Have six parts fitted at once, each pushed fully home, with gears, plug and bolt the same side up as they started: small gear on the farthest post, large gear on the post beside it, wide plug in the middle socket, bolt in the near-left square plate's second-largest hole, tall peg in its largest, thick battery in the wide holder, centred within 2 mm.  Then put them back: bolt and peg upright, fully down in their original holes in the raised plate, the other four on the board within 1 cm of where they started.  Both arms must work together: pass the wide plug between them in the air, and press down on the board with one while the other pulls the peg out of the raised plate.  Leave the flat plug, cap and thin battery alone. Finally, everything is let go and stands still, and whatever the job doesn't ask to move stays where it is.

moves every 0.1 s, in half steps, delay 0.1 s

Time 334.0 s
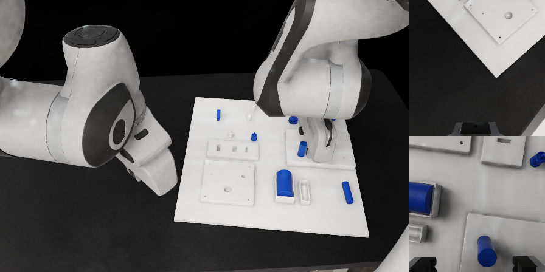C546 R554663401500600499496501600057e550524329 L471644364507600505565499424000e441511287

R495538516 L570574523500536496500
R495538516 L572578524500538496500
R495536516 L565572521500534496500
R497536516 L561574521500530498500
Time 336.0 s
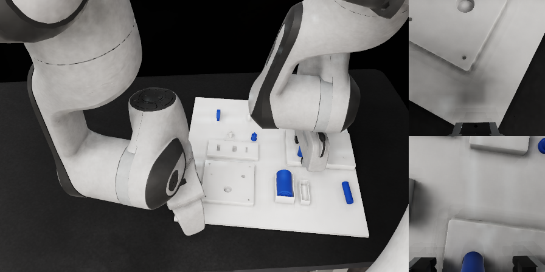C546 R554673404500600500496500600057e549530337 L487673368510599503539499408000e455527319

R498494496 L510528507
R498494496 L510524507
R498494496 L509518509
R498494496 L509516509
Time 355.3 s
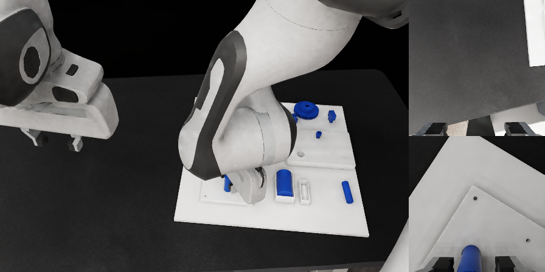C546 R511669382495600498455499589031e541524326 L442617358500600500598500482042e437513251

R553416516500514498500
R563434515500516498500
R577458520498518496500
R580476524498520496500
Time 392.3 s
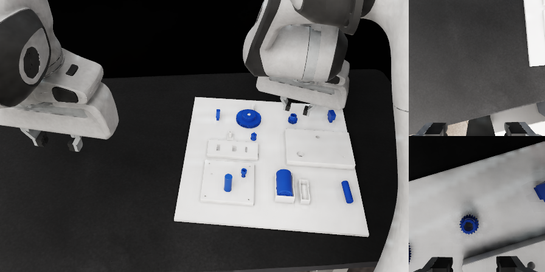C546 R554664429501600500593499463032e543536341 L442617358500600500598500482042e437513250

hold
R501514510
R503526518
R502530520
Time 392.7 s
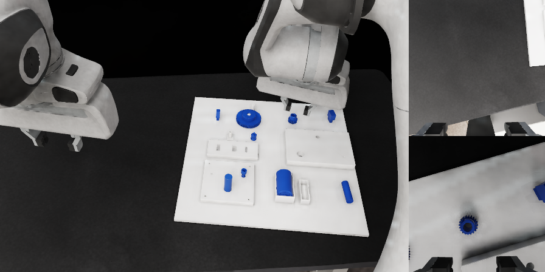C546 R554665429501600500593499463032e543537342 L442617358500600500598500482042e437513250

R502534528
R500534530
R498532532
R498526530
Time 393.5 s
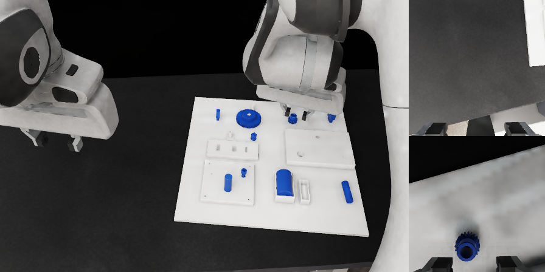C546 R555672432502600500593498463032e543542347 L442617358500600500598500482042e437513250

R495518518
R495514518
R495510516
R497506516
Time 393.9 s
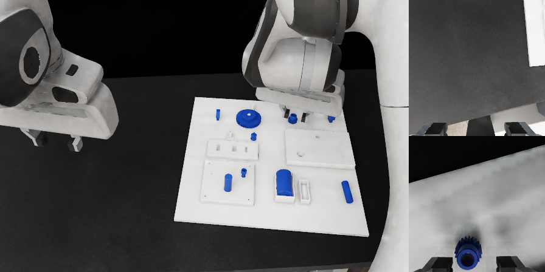C546 R555673433502600500593498464032e543543348 L442617358500600500598500482042e437513250

R495504514
R495502514
R495502514
R495504512
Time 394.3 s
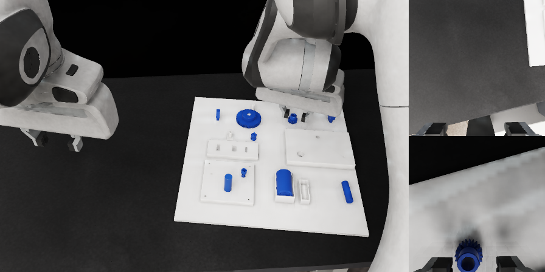C546 R555673434502600500593498464032e543544348 L442617358500600500598500482042e437513250

R495504508
R498504502
hold
hold
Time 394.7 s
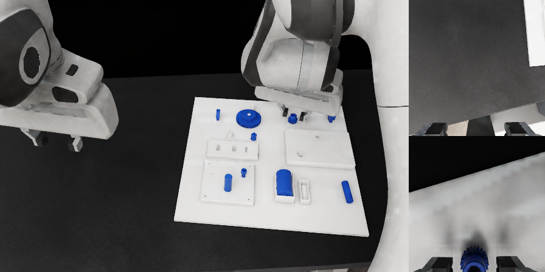C546 R554674435501600501593499462032e543545349 L442617358500600500598500482042e437513250

hold
R500496498
R500496498
R500496498
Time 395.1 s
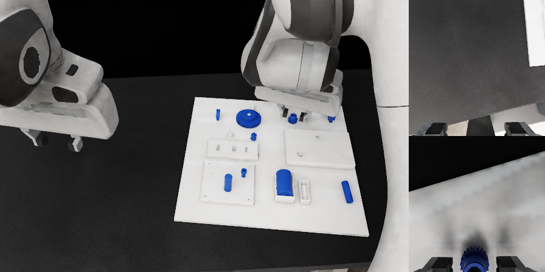C546 R554674435501600500593499463032e543545349 L442617358500600500598500482042e437513250

hold
hold
hold
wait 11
R500500498500500500467
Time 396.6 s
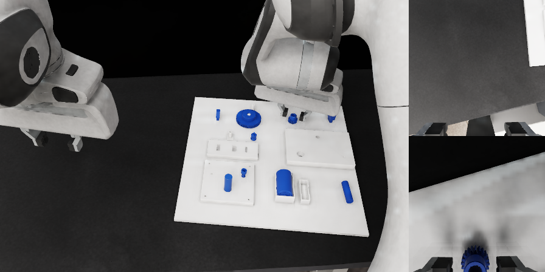C546 R554674435501600500593499463032e543545349 L442617358500600500598500482042e437513250

R500500498500500500467
R502500498500500500482
R500500498500500500486
R500500498500500500486
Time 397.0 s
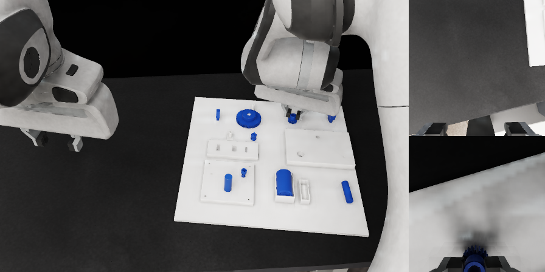C546 R554674435501600500593500463015e543545349 L442617358500600500598500482042e437513250

R500500498500498500486
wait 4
R500486496
R500472494
R500452494
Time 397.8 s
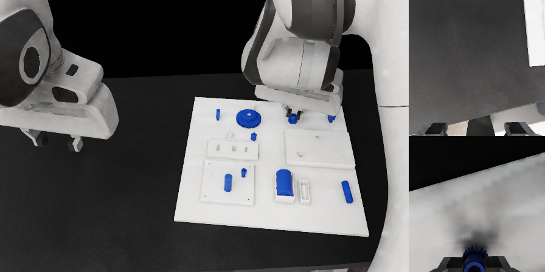C546 R554673435500600500593500463015e543543348 L442617358500600500598500482042e437513250

R500436494
R484428499
R468426504
R441448513
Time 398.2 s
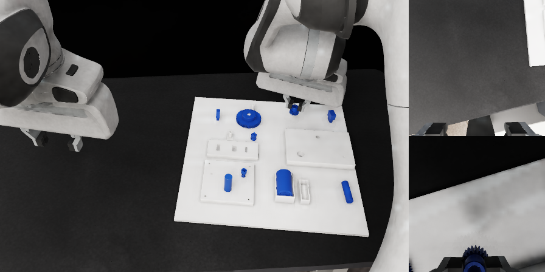C546 R553663435498600501593502463015e544539345 L442617358500600500598500482042e437513250

R422472520498500494490
R420494524499502492490
R425508530499504490490
R437516535501504490490
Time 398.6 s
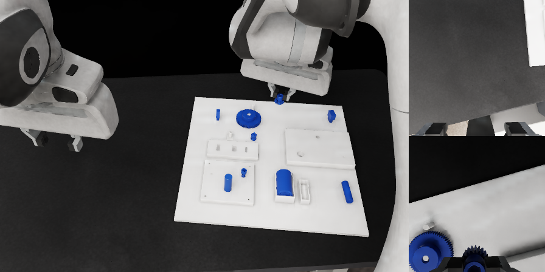C546 R541658436497600500593503464015e541537342 L442617358500600500598500482042e437513250

R449520538501504490490
R459524539501504490490
R469526536499504490490
R477530534499502492490
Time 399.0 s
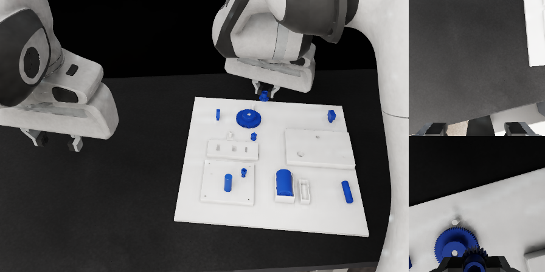C546 R534658438497600501593503464015e538538342 L442617358500600500598500482042e437513250

R483534533501502492490
R488536531501504492490
R488538531501504492490
R488536531501504492490
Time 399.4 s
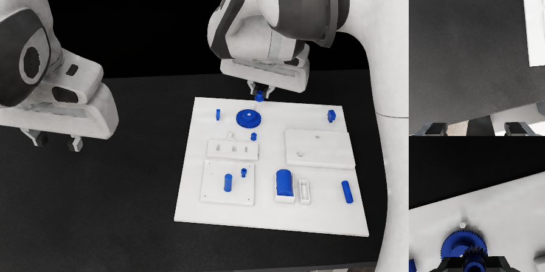C546 R532660440497600500593502465015e537541344 L442617358500600500598500482042e437513250

R488536531501504492490
R490532529501504492490
R492528527501504492490
R492522523500504494490
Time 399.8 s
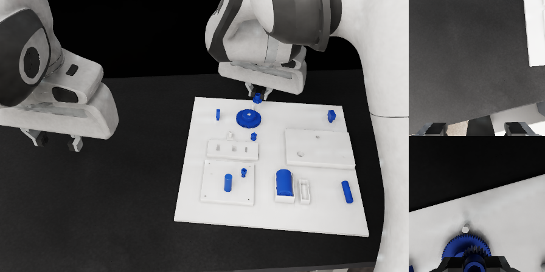C546 R532662441498600500593502465015e536542345 L442617358500600500598500482042e437513250

R492520521500504494490
R494518522500504494490
R494518520500504494490
R495518518500504494490
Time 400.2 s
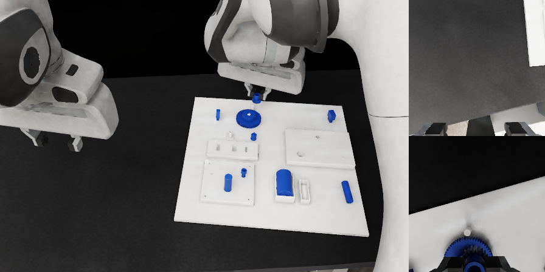C546 R531663442499600500593501464015e536544346 L442617358500600500598500482042e437513250

R497514514
R499508508
R502502504
R502496500
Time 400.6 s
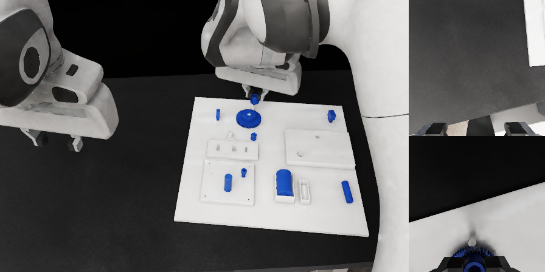C546 R530666444501600500593499463015e535546347 L442617358500600500598500482042e437513250

R502492498
R502492496
R500494496
R500494494
R500494494
R500494494
R500494494
R500494494
R500496494
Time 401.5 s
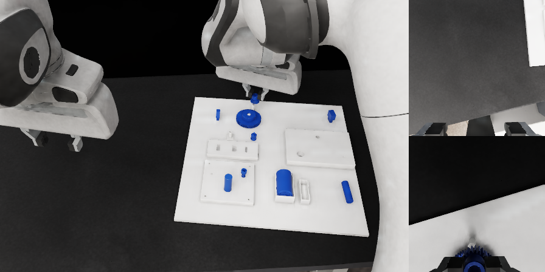C546 R531665444501600500593499463015e535546347 L442617358500600500598500482042e437513250

R500498494
R500500494
R500500494
hold
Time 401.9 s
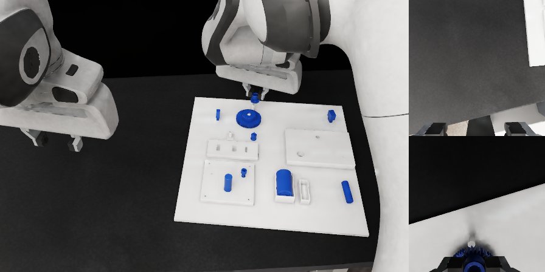C546 R531665444501600500593499462015e535546347 L442617358500600500598500482042e437513250

hold
hold
hold
R498510506
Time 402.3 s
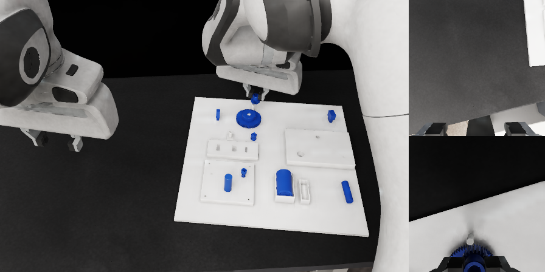C546 R531665443501600500593499463015e535545347 L442617358500600500598500482042e437513250

R499518510
R499526514
R499534518
R501534518
R500530520
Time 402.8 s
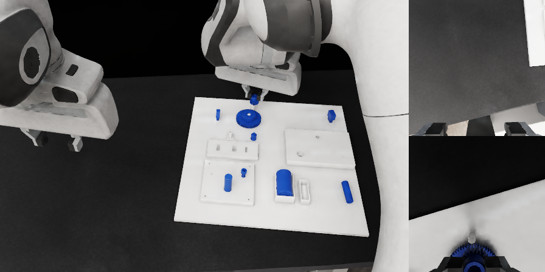C546 R530666443500600499593499463015e535546347 L442617358500600500598500482042e437513250

R500526522
R500522522
R500520524
R500518524
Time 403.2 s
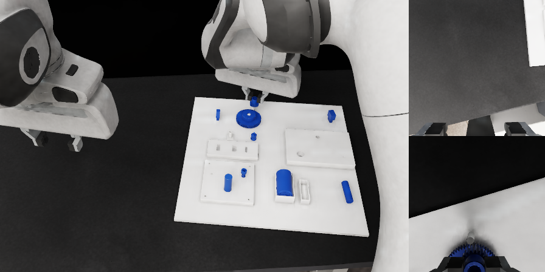C546 R530666443500600499593499463015e535547348 L442617358500600500598500482042e437513250

R500518522
R499516516
R499510510
R498502504
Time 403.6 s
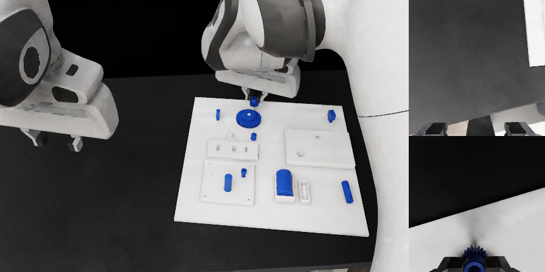C546 R531669445501600500593499463015e535549349 L442617358500600500598500482042e437513250

R498496500
R498492498
R498492496
R498492496
R498492496
R498492496
R498492496
R498492496
R500494496
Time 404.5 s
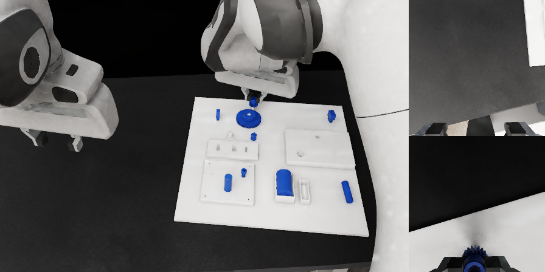C546 R530669446501600501593499463015e535550350 L442617358500600500598500482042e437513250

R500498494
R500504494
R502508494
R502510494
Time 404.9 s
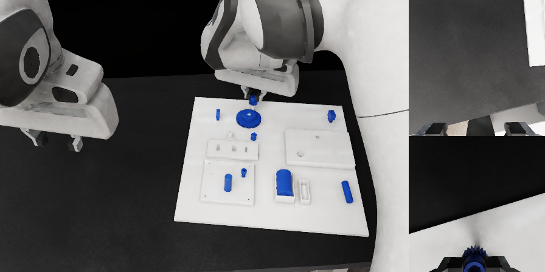C546 R530669446500600501593500462015e535549350 L442617358500600500598500482042e437513250

R502514494
R500516496
R500520496
R500524498
R502528498
R502534498
R502538500
R502540500
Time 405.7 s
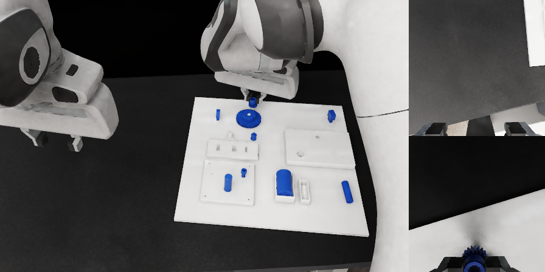C546 R530670445500600500593500462015e535550350 L442617358500600500598500482042e437513250

R502542500
R500538502
R500532502
R500528502
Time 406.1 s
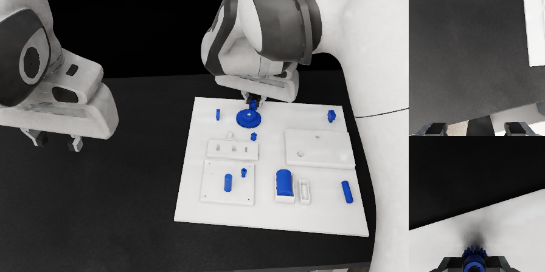C546 R530672445501600501592500462015e535551350 L442617358500600500598500482042e437513250

R500526502
R500524502
R500524502
R500520502
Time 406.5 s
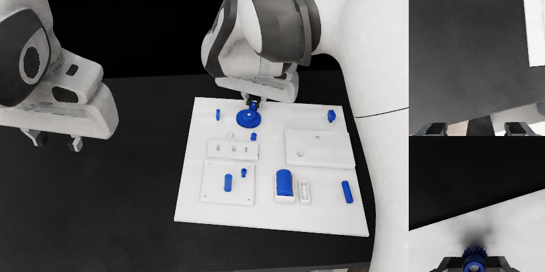C546 R531674445501600501592500462015e535552351 L442617358500600500598500482042e437513250

R500514502
R498512502
R498512502
R500504500
R500496500
R500496500500496500515
R500496500500496500515
R500496500500496500515
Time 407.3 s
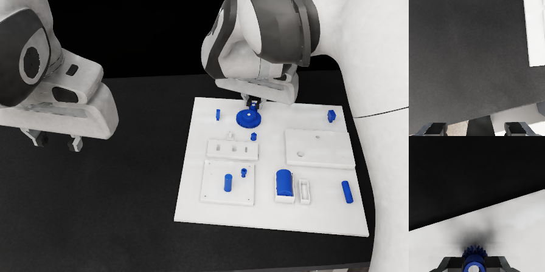C546 R530674445501600500593500462029e535552351 L442617358500600500598500482042e437513250

R502494500
R504492502
R504490502
R504490502
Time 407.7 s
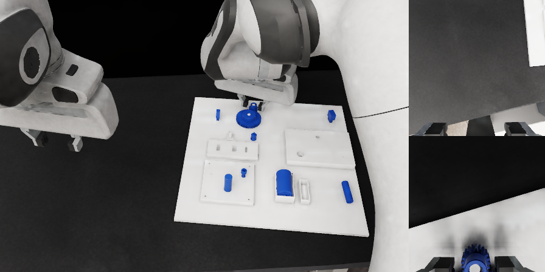C546 R530674445501600500593500463030e535552351 L442617358500600500598500482042e437513250

R502476500
R502460496
R502440494
R503424490
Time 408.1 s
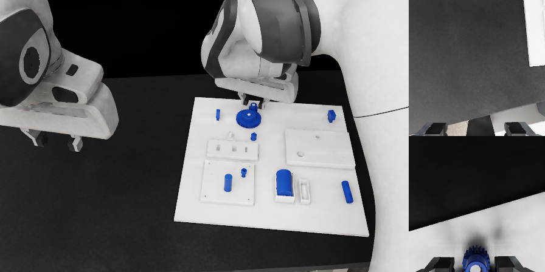C546 R530672446500600502593501463030e535551350 L442617358500600500598500482042e437513250

R524418478498496498500
R545420467496490498500
R572442453496484496500
R591464445496480496500
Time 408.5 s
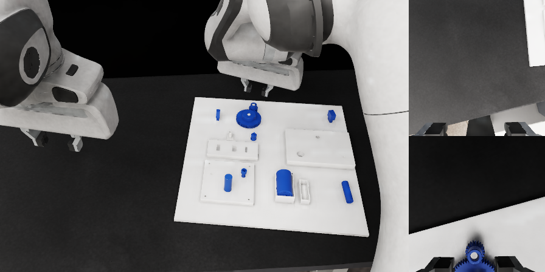C546 R535661446499600502595502468030e539544347 L442617358500600500598500482042e437513250

R595482443496478496500
R597492443496478496500
R593494445498476496500
R584492448500478496500
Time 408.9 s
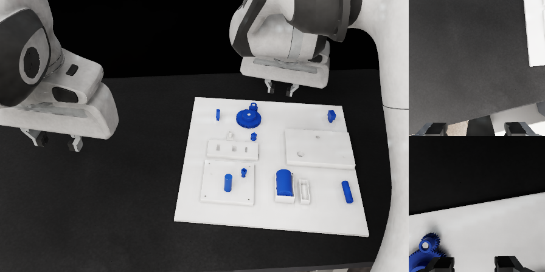C546 R549661441499600500597501477030e544540345 L442617358500600500598500482042e437513250

R582490450500476496500
R580488448500476496500
R576486450500476498500
R574486452500478498500
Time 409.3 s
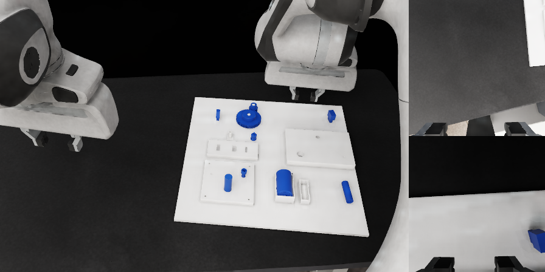C546 R562661436500600500599500488030e549538344 L442617358500600500598500482042e437513250

R566488455500480498500
R555488460500484498500
R543490465500486498500
R531490468500488498500
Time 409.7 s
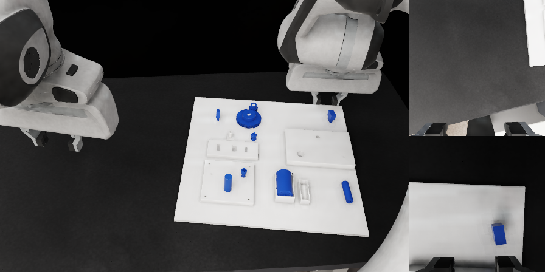C546 R573661432499600500600501497030e554536343 L442617358500600500598500482042e437513250

R516490473500490498500
R510496479500492498500
R507500483500494498500
R507506487500494496500
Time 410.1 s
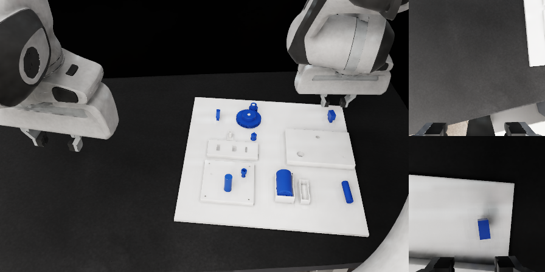C546 R576661431499600500600501500030e556535343 L442617358500600500598500482042e437513250

R511508487
R513512489
R513516491
R511516493
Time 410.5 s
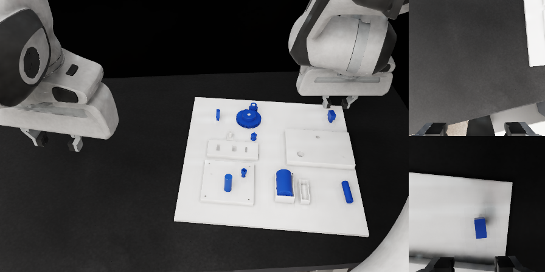C546 R577661430499600500600501501030e557535343 L442617358500600500598500482042e437513250

R507514492
R504512494
R502512494
R502510494
